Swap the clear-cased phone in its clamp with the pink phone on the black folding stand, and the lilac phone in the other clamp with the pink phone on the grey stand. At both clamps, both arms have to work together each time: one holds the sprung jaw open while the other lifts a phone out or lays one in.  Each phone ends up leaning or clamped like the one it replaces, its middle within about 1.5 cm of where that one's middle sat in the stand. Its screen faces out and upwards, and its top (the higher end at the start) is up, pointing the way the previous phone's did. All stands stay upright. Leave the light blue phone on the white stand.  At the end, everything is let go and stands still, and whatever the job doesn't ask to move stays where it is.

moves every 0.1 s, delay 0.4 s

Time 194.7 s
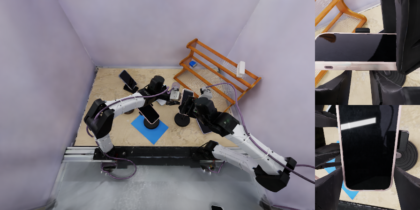C561 R541657334479558579592540495075 L539659345596525488481531407026

R517507497496507487490 L484499499
R518506496497507488490 L485499499
R519506496497507490490 L487499498
R519506495497507490490 L489499498
R520506495497507490490 L489499498
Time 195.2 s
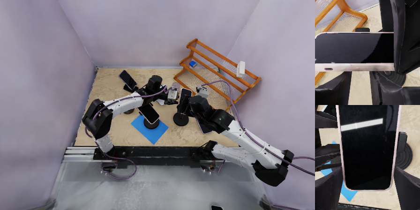C561 R539657335483560578594534494075 L537659346596525489481531407026

R519506495497506490490 L489499498
R520506495497506491490 L489499498
R519506495498505491490 L491499499
R518506496498505492490 L493499500
R517505497498504492490 L497499500
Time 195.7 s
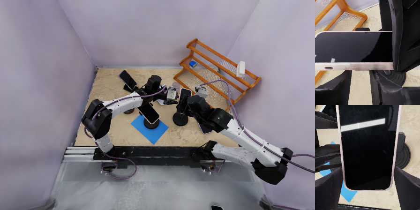C561 R539658335485561578595532493075 L536659346596525488481531407026

R516505497498504493490
R515505498499503493490
R513504499500503494490
R510503500500502496490
R508503500500502496490
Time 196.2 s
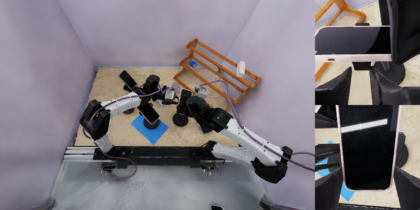C561 R540658334488562577595530491075 L533659345596525487480531407026

R506503500
R505502500
R504502500
R503502500
R503502500
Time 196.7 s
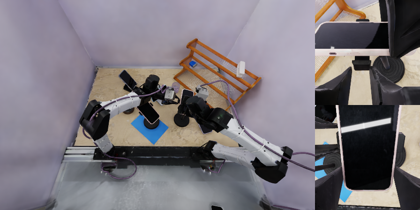C561 R541658334491562578596527489075 L533659345596525487480531407026

R503502500
R502502500
R502502500
R502502500
R502502500
R502502500
R502502500
R502502500
R502502500
R501504500499501495490 L500500500
R501505501498503490490 L499500500
R500507502496505486490
R500507502496506484490
R499507502496506486490
R499507500497505489490
R498506500497504493490
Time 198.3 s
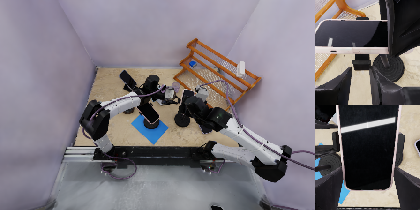C561 R542659334496563577597521488075 L533659345596525488480530407026

R498505499498503496490
R498504498498502499490
R498505498
R498505499 L501500499
R498504499 L502500499
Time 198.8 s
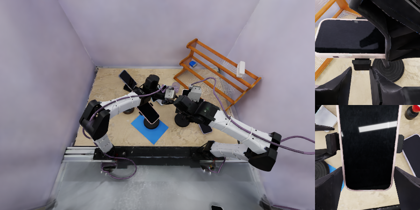C561 R543660335513565575598502482075 L533659346596525488481529406026

R498504499 L503500498
R498504499 L505500498
R496504499 L507500498
R495504499 L508500498
R495503499 L509500498
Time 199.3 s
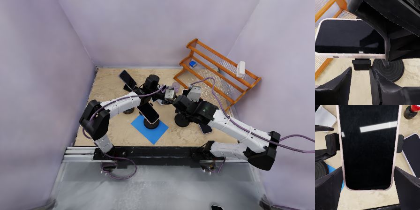C561 R543660335513565575598502481075 L533659346596525488481530407026

R494502499 L510500497
R494502499 L510500498
R493501499499499502490 L509500499
R493501499 L508500500
R494501499499499503490 L508500500
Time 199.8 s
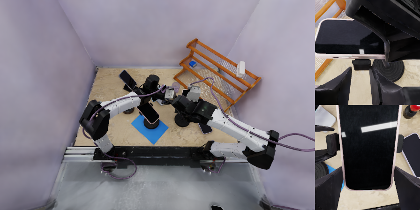C561 R542660335515565575598501480075 L533659346596526488480530407026

R494501499499499503490 L508500499500500500526
R494501499499499503490 L507500500500500500526
R493501499499499503490 L504500501500499500525
R489501499499497505490 L505494503503499498500
R486501499498496506490 L506488504505499496500
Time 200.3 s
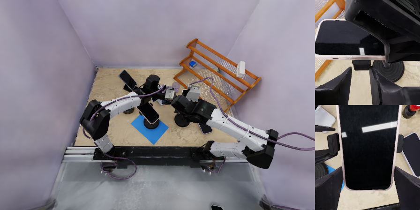C561 R542660335515565574598500480075 L534659345596526488480530407026

R486501499498496506490 L505486504506500496500
R486502499498496506490 L505486505506500495500
R486501499498496506490 L503487505505500496500
R487501499499497506490 L502490504504500497500
R487501499499497506490 L498492503503500498500
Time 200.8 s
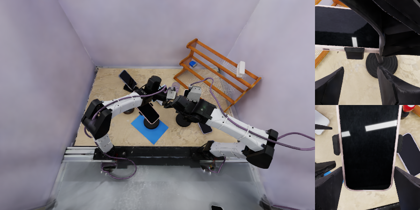C561 R545660335520564574597497477075 L534663344595529487479524405051

R488502499499498506490 L494493502
R490502500499499506490 L488490501
R492501500499499505490 L483485501
R494501499499500504490 L483484499
R497501499 L482482499
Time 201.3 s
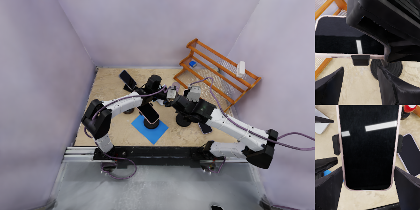C561 R544660335518564574598497479075 L535660345596526488480529406051

L485483498
L487485496
L487487496
L487488495498502501500
L488490495
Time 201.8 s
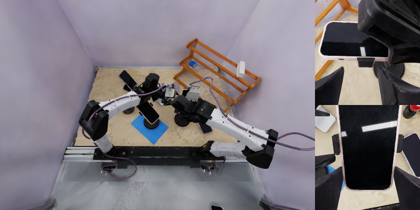C561 R542660336515565574598500480075 L533656347596526490482531407051

L488490495
L488489495
L488490495
L489491495
L491493494
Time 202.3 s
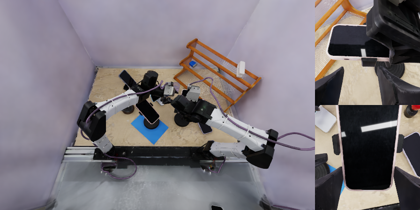C561 R542660335515565574598501480075 L531653347596526490482530406051

L492494494499503500500
L492495495
L493495496
L495496497
L498498497
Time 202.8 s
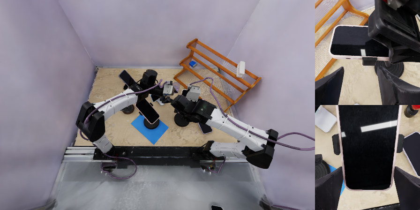C561 R542661335514565574598502479075 L530651347596526490482530406051

hold
L501502500
L501502501
L501502501
L501502501
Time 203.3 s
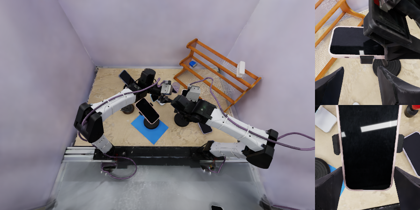C561 R542661335514566574598502479075 L528649346596526487480529407051

L501502501
L501502501
L501502501
L501501501
L501502501
R501500500
R500499500 L501502501
R500499500500500499515
R500499499500499499515
R501499500500500499514
R502497503
R503496504503501498500
R503495505503501498500
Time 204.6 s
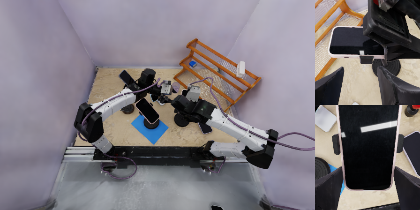C561 R541661335514566573598502480081 L528650346596526487480529407051

R502495505503501498500 L500502501
R502495505503501498500 L500502501
R502496504503501498500 L500502500
R503498503503501498500 L500502500
R502500502
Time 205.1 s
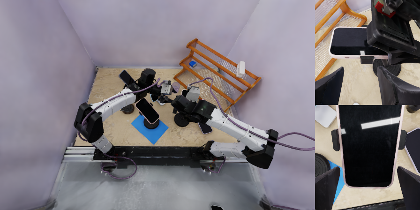C561 R541661334513568572598502481089 L528649346596526487480530407051

hold
hold
R499502500
R499502500
R499502499
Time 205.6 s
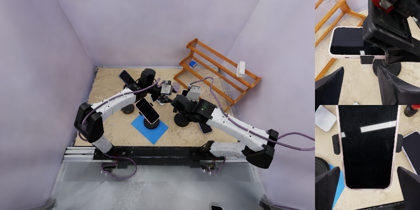C561 R542660335515566574598501479089 L528650346596526487480530407051

R499502499
R499502499
R499502499
R500502499
R500503499
R501502499
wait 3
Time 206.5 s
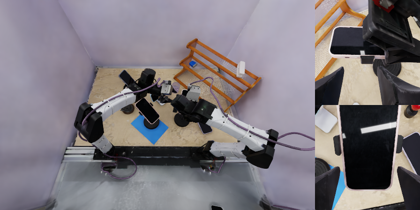C561 R542660335515565574598502479089 L528650346596526487480530407051

L499496500
L498492500
L496481500
L493469501499499500500
L486464504497495499500
L479466505494491499500
R500498499 L469476506489485499538
R499496498 L463478507487480499538
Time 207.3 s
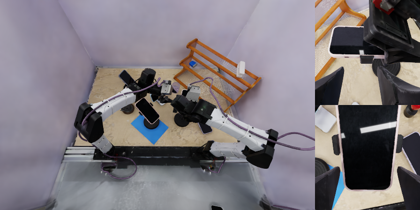C561 R542660335515565574598501479089 L528649346596526487480529406051

R499490496 L459485506484477499527
R499484494 L459490507482476499500
R499475491 L461492508482476498500
R499469489 L461493509483476498500
R505474480497498500500 L461492509484476498500
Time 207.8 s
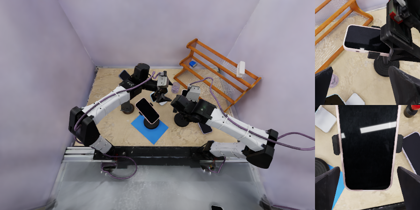C561 R542660335515565574598501480089 L519640349597526500495519402088

R512482472494496499500 L461491509485476497500
R521496464491491497500 L463492508485478498500
R526504459489488499500 L465496506485479498500
R525507462489487500500 L471499504486483499500
R528520464487484498500 L470502503486483499500
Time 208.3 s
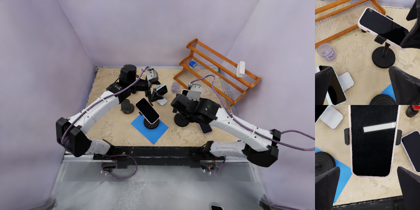C561 R540653331511566574599503483089 L507639352594527520520502402088

R527528468485481497500 L469502502486482500500
R521528474486483496500 L472502502487484500500
R520529482489481498500 L471501501487484500500
R517530489491478499500 L470502502487483499500
R514530493492479499500 L473501502489485499500
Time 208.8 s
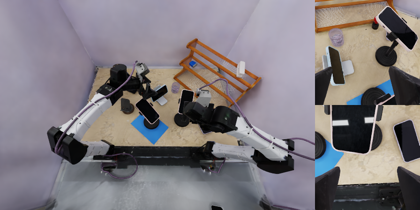C561 R550655318500573568600502499089 L495637355588530538543488411088

R513528499495478500500 L472499501489484499500
R510525506499475501500 L472499500489484499500
R510526509500476501500 L473499501489484499500
R514524511501480501500 L473498501490484499500
R512521513503481502500 L475497501491485499500
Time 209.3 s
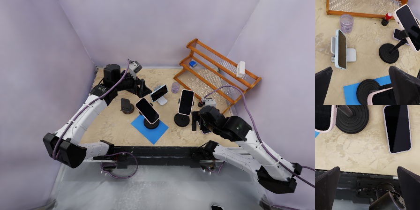C561 R563666313493580560599499513089 L486638357580536549558477422088

R515522514504484502500 L475495501492485499500
R510516513505485502500 L479492500495488499500
R510517513504487503500 L479492500495488499500
R512518513504489504500 L478492500495487499500
R517525512502492504500 L475493501494485499500
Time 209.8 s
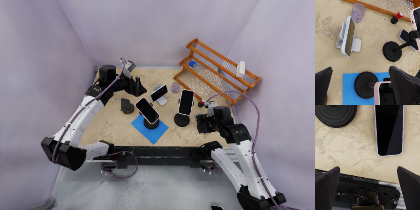C561 R574679315491583556598497520089 L477642358570544556571467437088

R516531512501494504500 L471497501492482499500
R508533514502492504500 L468500501491480500500
R501525515504491504500 L466504500490479500500
R498515516506492503500 L468507499490479500500
R497504516507495503500 L475504498492483500500
